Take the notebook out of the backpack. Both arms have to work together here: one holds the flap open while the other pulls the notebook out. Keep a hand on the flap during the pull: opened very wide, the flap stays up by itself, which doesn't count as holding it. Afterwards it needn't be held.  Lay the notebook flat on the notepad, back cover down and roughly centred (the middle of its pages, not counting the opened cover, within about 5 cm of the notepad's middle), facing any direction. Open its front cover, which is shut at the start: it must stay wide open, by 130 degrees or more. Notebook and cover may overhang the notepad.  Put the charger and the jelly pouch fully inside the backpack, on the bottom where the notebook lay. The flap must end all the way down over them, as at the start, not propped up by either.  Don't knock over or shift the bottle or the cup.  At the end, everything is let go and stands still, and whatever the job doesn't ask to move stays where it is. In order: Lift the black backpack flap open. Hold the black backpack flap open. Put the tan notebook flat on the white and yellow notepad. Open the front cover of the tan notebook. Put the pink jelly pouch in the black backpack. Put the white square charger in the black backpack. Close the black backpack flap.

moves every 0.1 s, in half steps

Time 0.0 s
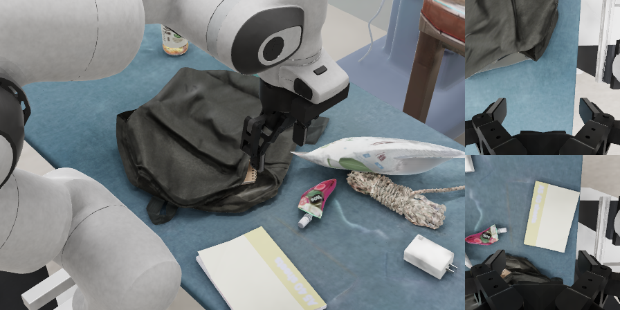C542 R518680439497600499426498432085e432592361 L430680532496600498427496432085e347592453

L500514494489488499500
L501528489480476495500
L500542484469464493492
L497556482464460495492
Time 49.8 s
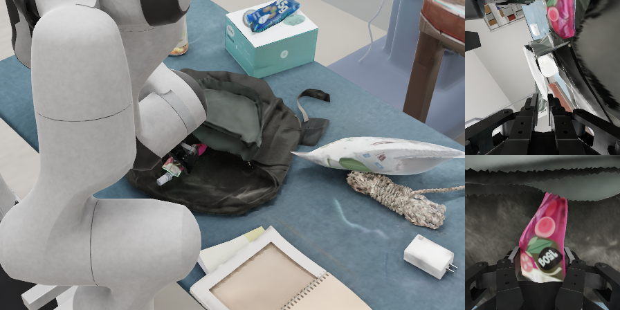C542 R471743502515596522586498450048e462595425 L468718539592516465500591541011e398598514

R507518558503494503490
R506518556503494503490
R505516550503496503490
R504520548501496504490
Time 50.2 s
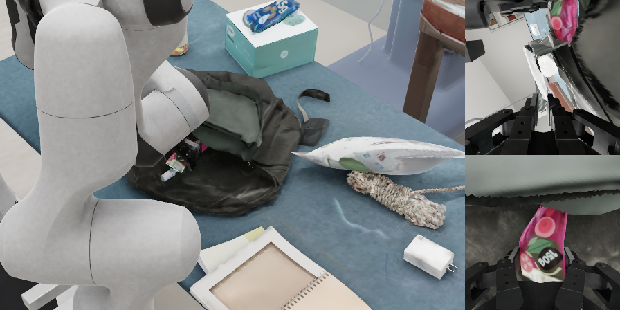C542 R472743505515596523586498450048e463596427 L468718539592516465500591541011e398598514

R504522547501496504490
R504526548501494504490
R503524543501494504490
R502522539501494504490
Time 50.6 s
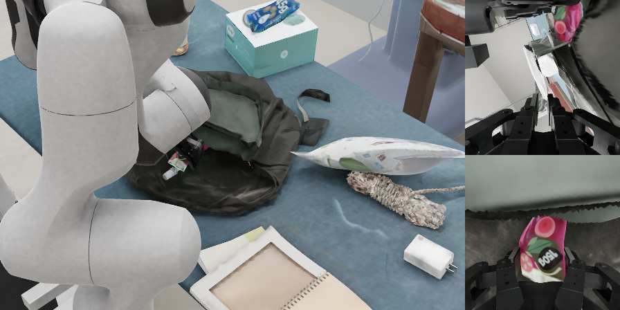C542 R473744507515596523586498450048e463597428 L468718539592516465500591541011e398598514

R499520535501496504490
R497516536503496503490
R496514534503496503490
R496514534503496503490
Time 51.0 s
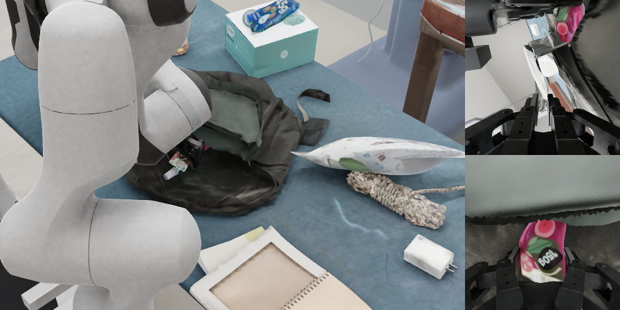C542 R473745508515596523587498450048e463597430 L468718539592516465500591541011e398598514

R496514532503496503523
R496512524501496504523
R497510513501496504523
R501504504500498502518
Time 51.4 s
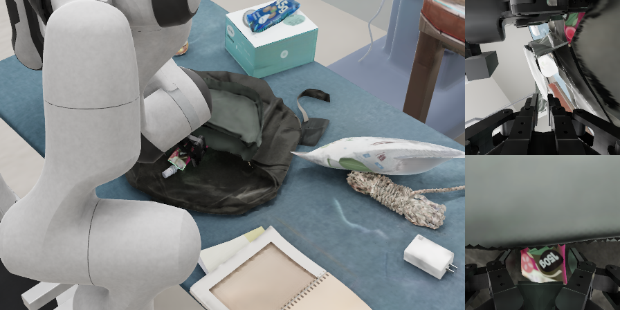C542 R472747512513596524588500452067e464599433 L468718539592516465500591541011e398598514

R501500496500500500507
R500498492
R498496492
R498496492
R498496492
R498496492
R498496492
R500496492
R500496494
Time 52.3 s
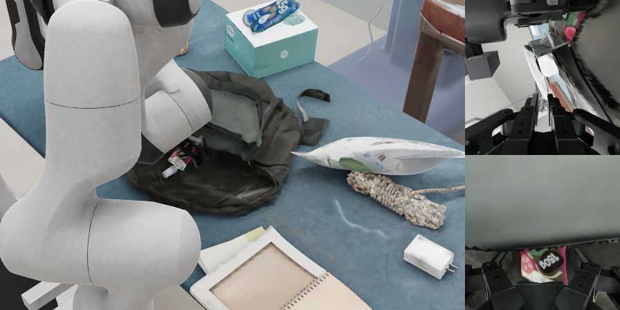C542 R472747512512596524588501452070e464600433 L468718539592516465500591541011e398598514

R501494496
R503494497
R503494497
R503494497
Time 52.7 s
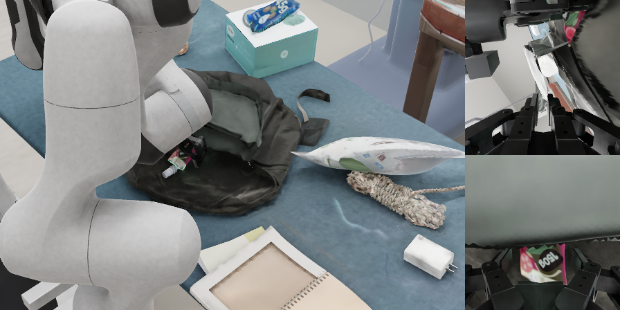C542 R473747512513596524588500452070e464600433 L468718539592516465500591541011e398598514

R501494498
hold
hold
hold
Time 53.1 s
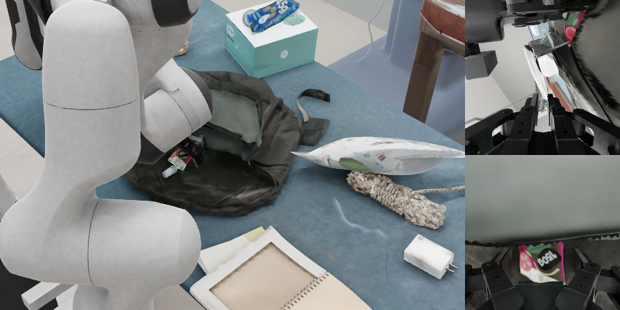C542 R473746511513596524588500452070e464599432 L468718539592516465500591541011e398598514

hold
hold
hold
R494468493
R490434484
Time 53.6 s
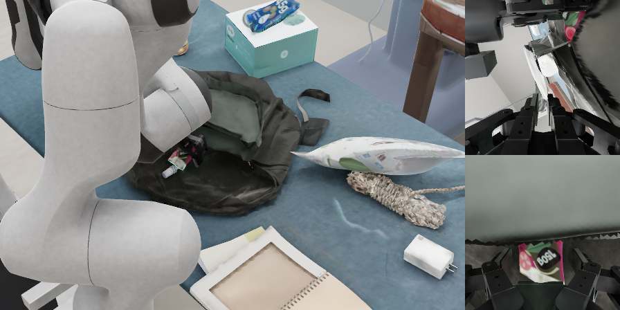C542 R473746511513596523588500452070e464599432 L468718539592516465500591541011e398598514

R485400475500502502500
R485376467502504501500
R491364457501518498500
R496362452502534493500
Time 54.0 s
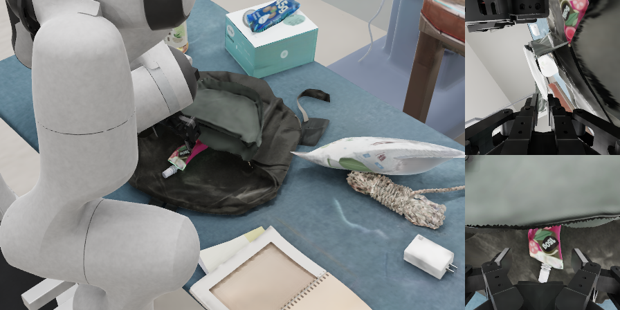C542 R470729508516596523584499446070e462590415 L468718539592516465500591541011e398598514

R523376445502544491500
R545392443502550493500
R567424446503548495500
R578452451503544497500
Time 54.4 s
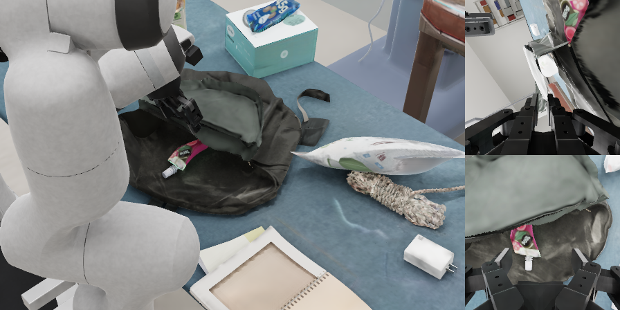C542 R477713501527594519569495428070e458585397 L468718539592516465500591541011e398598514

R586472455504540499500
R563488471502528501500
R565496473502526500500
R569500472501528498500
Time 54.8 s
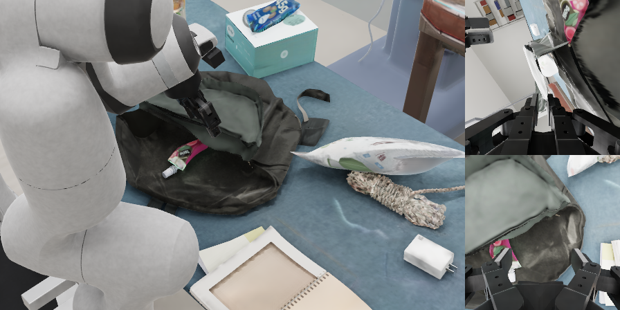C542 R488710495531594515556495417070e458584392 L468718539592516465500591541011e398598514

R581500469501532496500
R590498466502534493500
R596496465502536493500
R594496465504534493500
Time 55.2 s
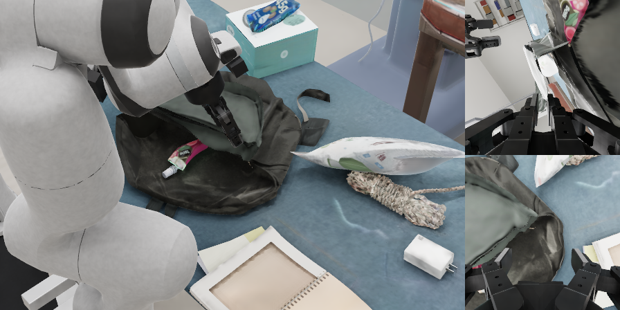C542 R500711490536593509539494408070e459584392 L468718539592516465500591541011e398598514

R595496467504534493500
R595496467504534493500
R593496470502534493500
R596498471502534493500
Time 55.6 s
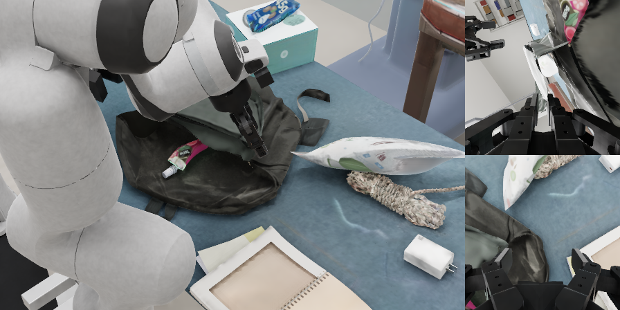C542 R514710483540592503521494402070e460584391 L468718539592516465500591541011e398598514

R597500475502534493500
R597504477502534491500
R600514478500534494500
R600524480500534494500
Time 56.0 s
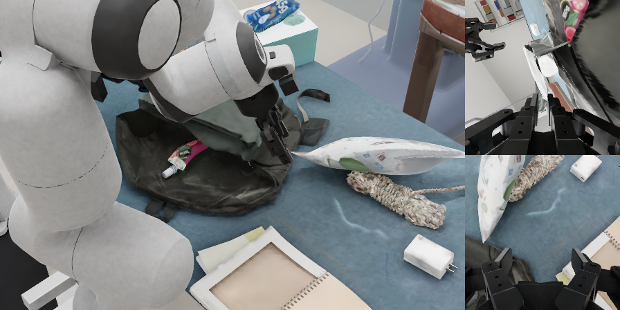C542 R525709477543590497505495400070e461584391 L468718539592516465500591541011e398598514

R603532484500534494500
R577532495499524496500
R578536497499524496500
R581536494499526496500
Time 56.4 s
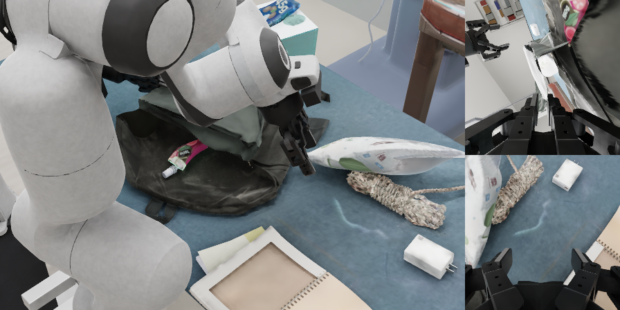C542 R537711471545589490487496401070e466585395 L468718539592516465500591541011e398598514

R594536488499532496500
R577532495499522496500
R583532493499524496500
R586534490499526496500
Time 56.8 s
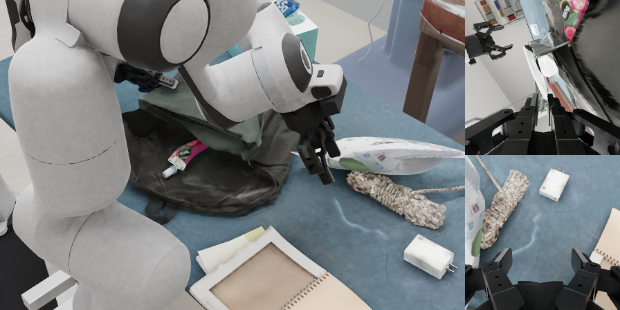C542 R546713468545588485474497403070e469586399 L468718539592516465500591541011e398598514

R595536484499530494500
R579532492499522496500
R582536491499524496500
R588538490499526496500
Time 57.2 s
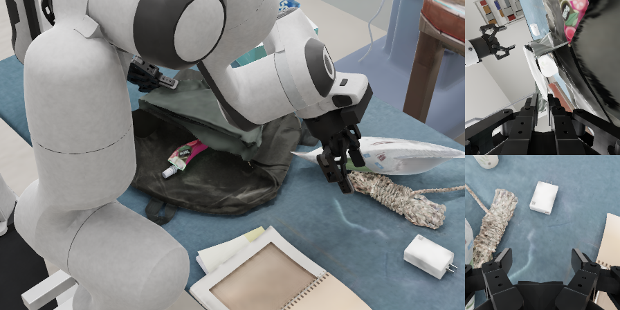C542 R557715463544587478459498409070e474588403 L468718539592516465500591541011e398598514

R594538486499528494500
R580536492499522496500
R573536494499520496505
R563534496500518498505
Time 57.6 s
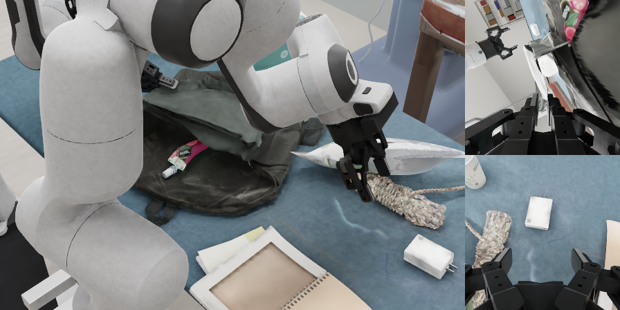C542 R567717459544586473448499415073e479590407 L468718539592516465500591541011e398598514

R557532498500516498505
R553530499500514498500
R548528500500512500500
R542528502500510500500
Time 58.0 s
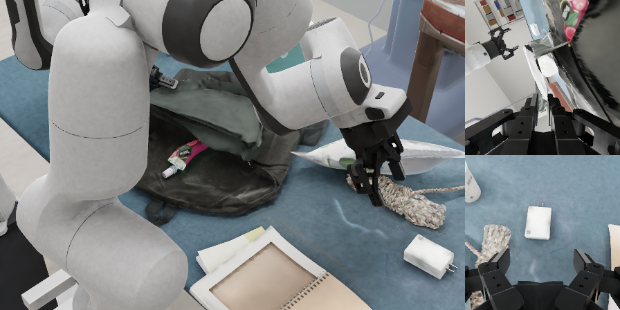C542 R573718457543585470442501418075e482592410 L468718539592516465500591541011e398598514

R536528503500508502500
R534528504499508502500
R532528504499508502500
R532528504500510502500
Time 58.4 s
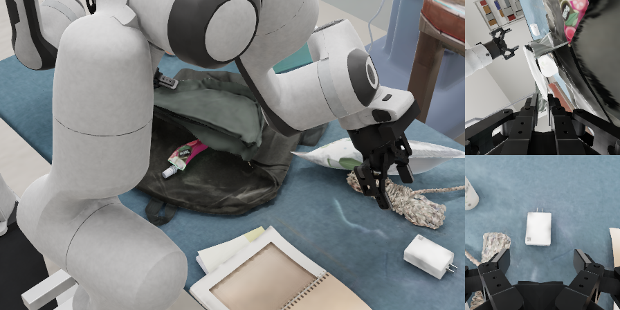C542 R576719456543584468439501420075e484593411 L468718539592516465500591541011e398598514

R527528508501508504500
R521528509501506504500
R515526511
R513526511
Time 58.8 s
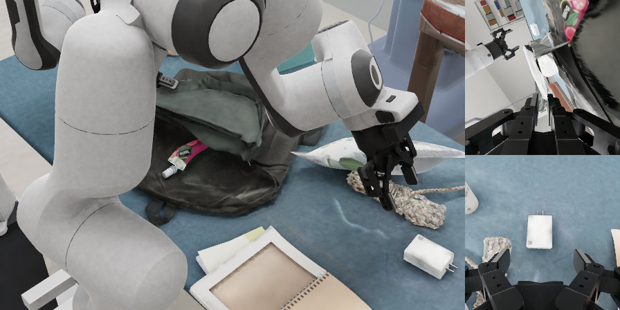C542 R577719455543584467438501422075e485593412 L468718539592516465500591541011e398598514

R511526512
R511526512
R511524510
R508518508
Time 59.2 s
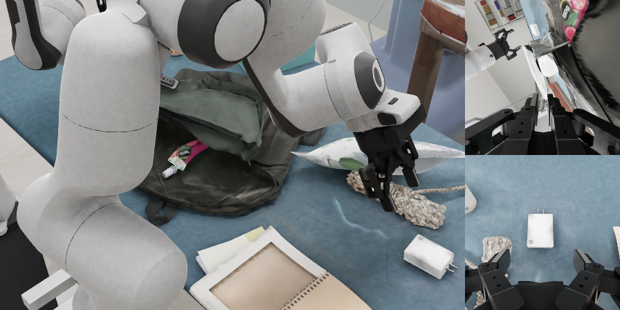C542 R578721456542585467436501423075e486594413 L468718539592516465500591541011e398598514

R506510507
R501502506
R499496502
R498492500
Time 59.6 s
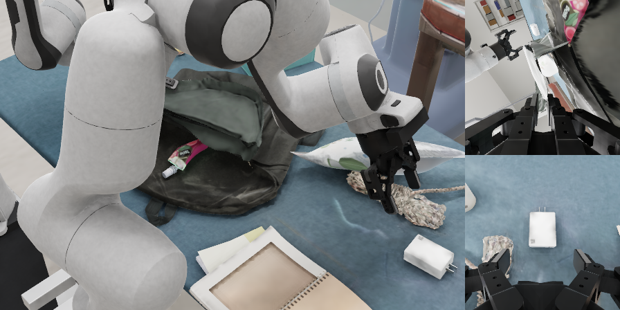C542 R579723457541585466436500423075e488596415 L468718539592516465500591541011e398598514

R496494499
R496494499
R496494499
R496494499
R495494497
R495494497
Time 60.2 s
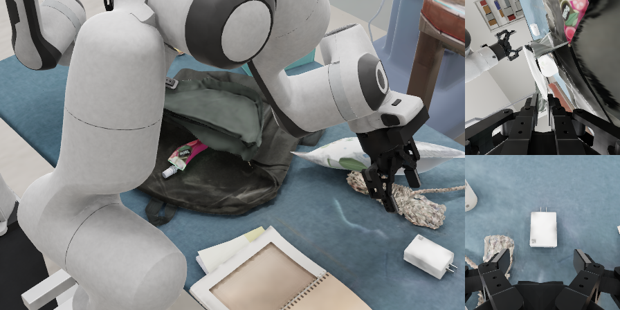C542 R579722457541585467437500422075e487596415 L468718539592516465500591541011e398598514

R495496495
R495498495
R493500496
R495502495
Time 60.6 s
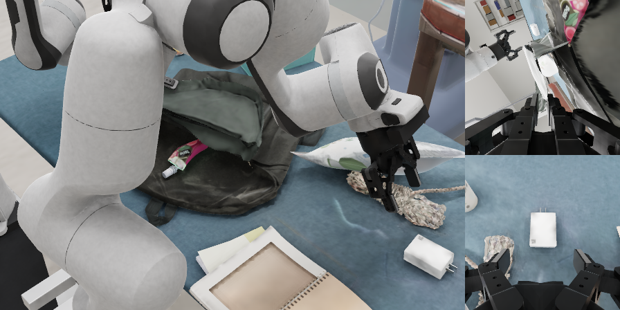C542 R579722457541585467437500422075e487595414 L468718539592516465500591541011e398598514

R497502497
hold
hold
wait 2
R499506490512500491500
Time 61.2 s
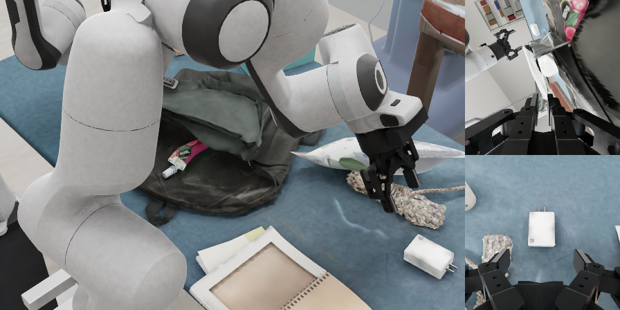C542 R579722457541585468437501422075e487595414 L468718539592516465500591541011e398598514

R496512476524500479500
R494518460532500471500
R487520448535502468500
R483512459526502479500
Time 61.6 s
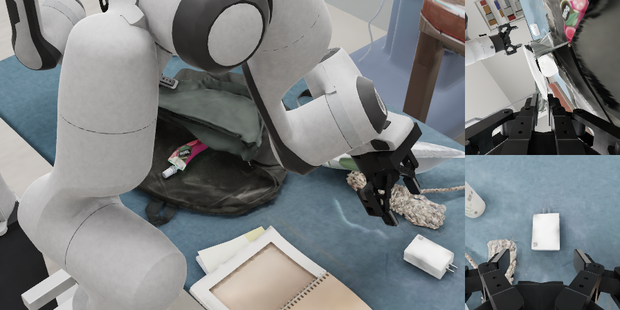C542 R579725452552583481439520423075e486593411 L468718539592516465500591541011e398598514

R486504477515504488500
R512518491506502492500
R536538497502500493500
R552562493500500494500
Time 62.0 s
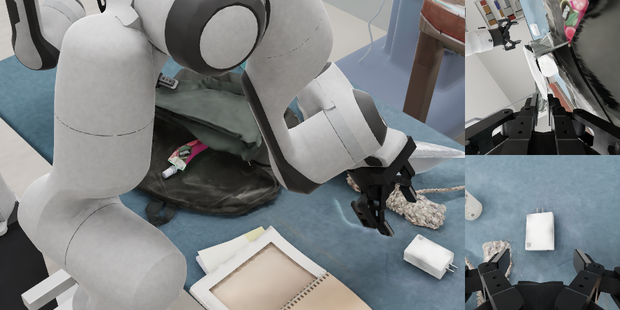C542 R577727449553583485439525425075e487593409 L468718539592516465500591541011e398598514

R563578490
R563576494
R562574499
R557564504
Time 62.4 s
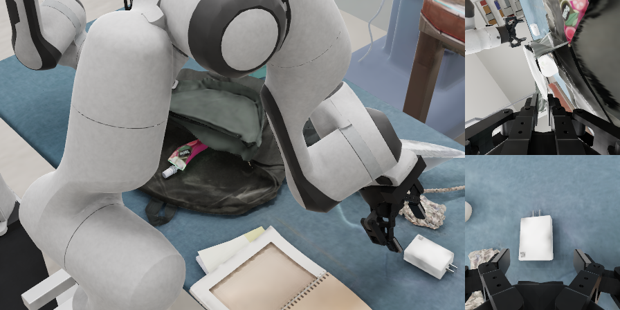C542 R582735447553584484438525425075e493598414 L468718539592516465500591541011e398598514

R551554505499500494500
R547546505499498494500
R540536504500498494500
R536532505500498494500
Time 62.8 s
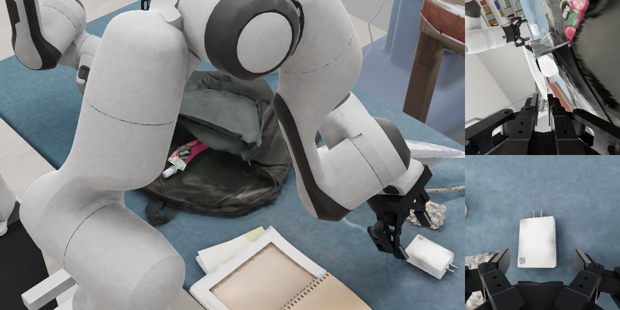C542 R586740447553583484438525425075e496601417 L468718539592516465500591541011e398598514

R534530504
R534532504
R536534503
R535534501
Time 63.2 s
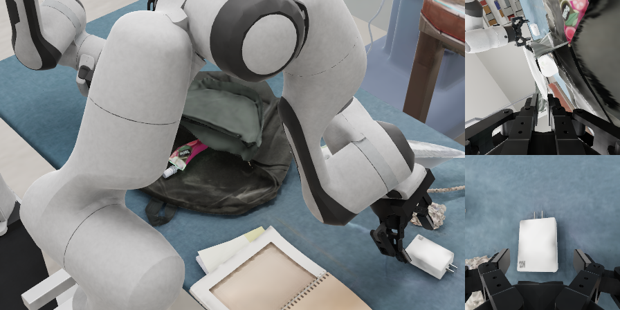C542 R587742446553583485438525425075e498603418 L468718539592516465500591541011e398598514

R532530502
R528526503
R526522506
R524518506
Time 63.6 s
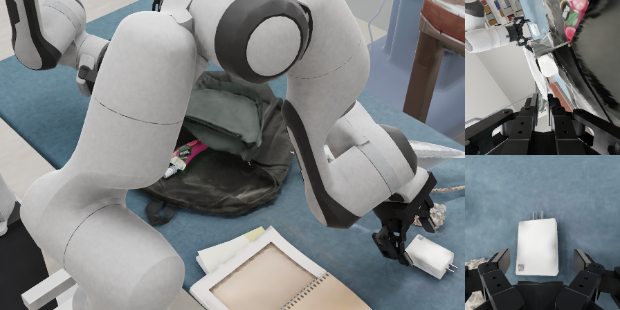C542 R588743446553583484438525425075e499604419 L468718539592516465500591541011e398598514

R524518506
R522518505
R520518505
R513514503
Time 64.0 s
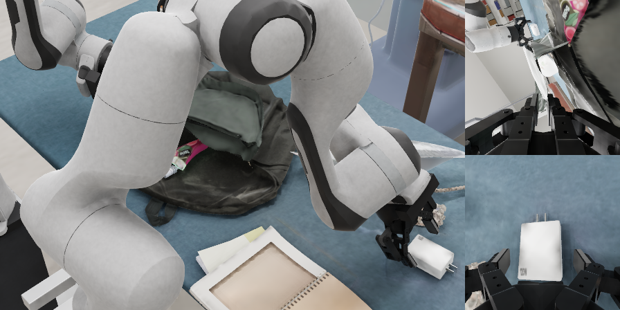C542 R590745446554582485439526425075e500606420 L468718539592516465500591541011e398598514

R507508504
R503500503
R499494502
R496492501
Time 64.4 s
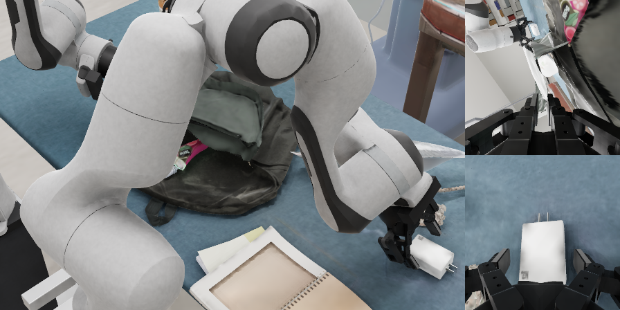C542 R591746447555582485439526425075e502607422 L468718539592516465500591541011e398598514

R496492499
R496492499
R496494499
R495494497
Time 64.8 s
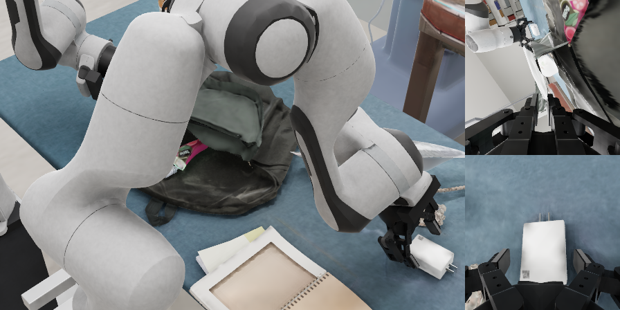C542 R591746447555582485440526425075e501607422 L468718539592516465500591541011e398598514

R495494497
R495494497
R495494497
R495494497500502500460
R495496497500502500460
R495498495498502500460
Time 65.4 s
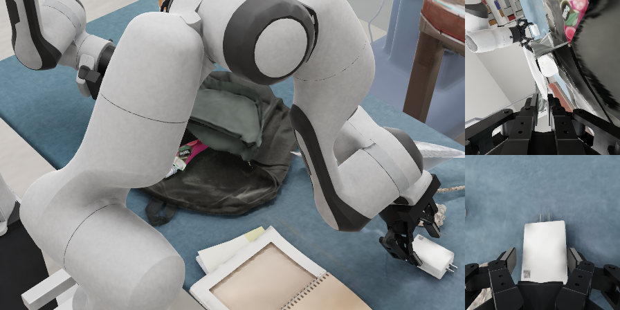C542 R591745447555582485440527425057e501607422 L468718539592516465500591541011e398598514

R495500495498500500460
R497502497498500500460
R500500498498500500460
R500500498498500500460
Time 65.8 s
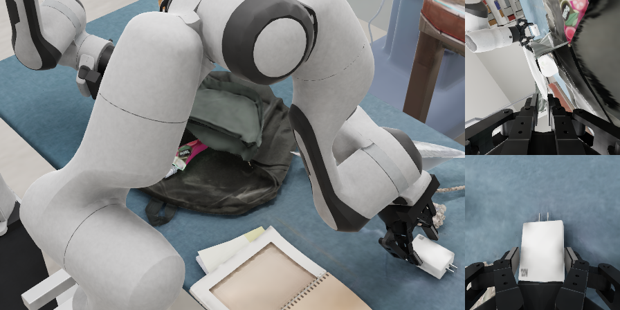C542 R591745447555582485439527425053e501606421 L468718539592516465500591541011e398598514

hold
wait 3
R491470490486494510490
R484442479475486517490
R471416476467480525490
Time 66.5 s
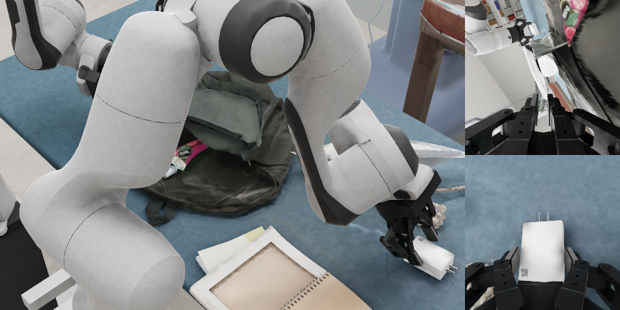C542 R590743445551583479441517421053e499604420 L468718539592516465500591541011e398598514

R461398477466478527490
R443410494478472518490
R426432511488466511490
R422458518497466505490
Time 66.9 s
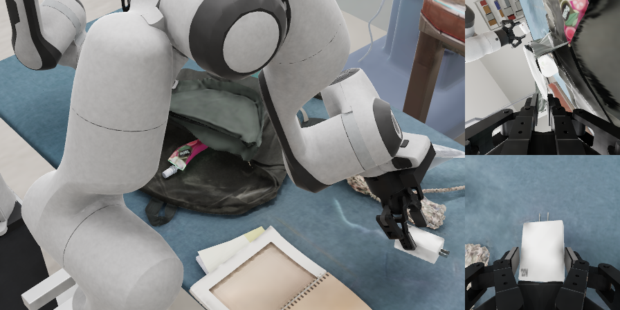C542 R581731444546585474451500413053e491596412 L468718539592516465500591541011e398598514

R417476523500466502490
R419482531502464500490
R418482542504462499490
R442482538506472499490
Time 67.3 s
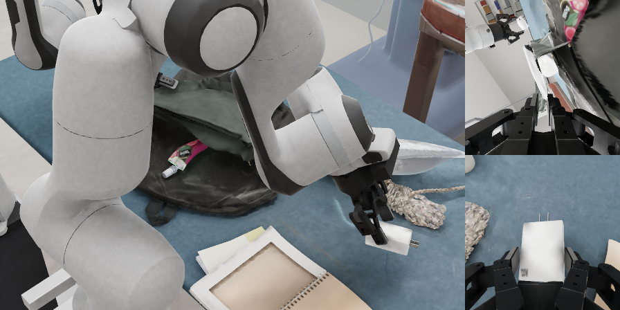C542 R568731447548585480467497406053e485592407 L468718539592516465500591541011e398598514

R440484538507474496490
R438484541509472496490
R427488546509468496490
R444488539510476498490
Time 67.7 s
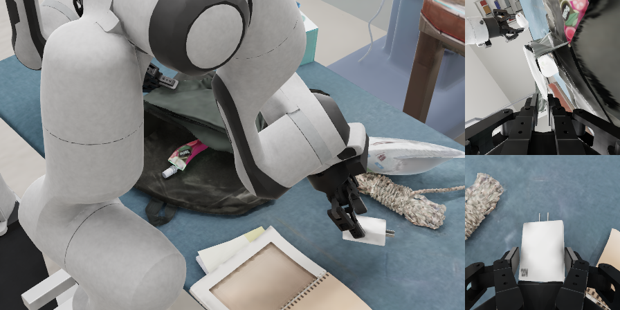C542 R557730451551585487481496402053e480590405 L468718539592516465500591541011e398598514

R440490540510476498490
R437490545510474498490
R426492548510470498490
R443492542508478498490
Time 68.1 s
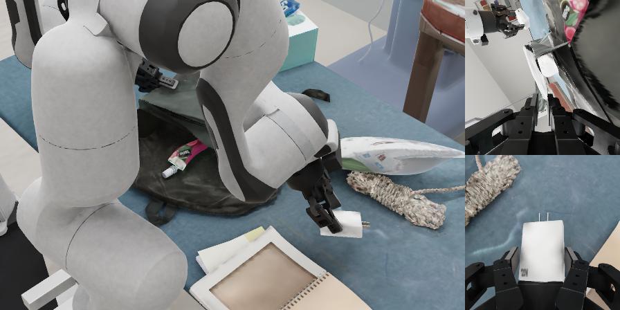C542 R547731455552585494494497400053e477588403 L468718539592516465500591541011e398598514

R437492543508476498490
R435492546508474498490
R424494550510470499490
R441492542510476499490
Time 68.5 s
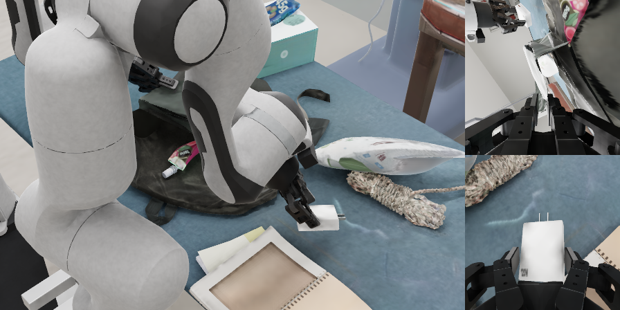C542 R536732459552585501508496400053e474588403 L468718539592516465500591541011e398598514

R437492543510476499490
R433492544510474499490
R420492551510470499490
R437492543509476502490
